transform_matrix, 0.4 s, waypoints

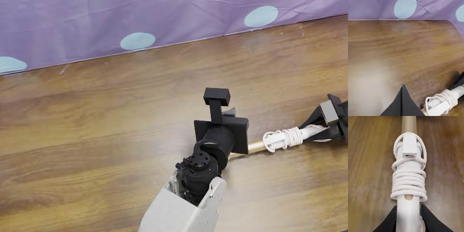R 399 -303 23, -1 76 -65, 100 2 0, 28. L 453 -128 127, 65 -55 -53, -43 -84 34, 0. Camera 174 71 966, 34 -9 -94, -25 -97 0
right matrix: -0.013 1.000 -0.015 0.399 0.646 0.020 0.763 -0.303 0.763 0.001 -0.646 0.023; gripper: 0.028
left matrix: 0.628 -0.434 0.646 0.453 -0.014 -0.836 -0.549 -0.128 0.778 0.336 -0.531 0.127; gripper: 0.000

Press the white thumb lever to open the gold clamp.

right matrix: -0.012 1.000 -0.015 0.399 0.646 0.020 0.763 -0.303 0.764 0.000 -0.646 0.023; gripper: 0.000
left matrix: 0.662 -0.557 0.502 0.411 -0.203 -0.778 -0.595 -0.188 0.721 0.292 -0.628 0.110
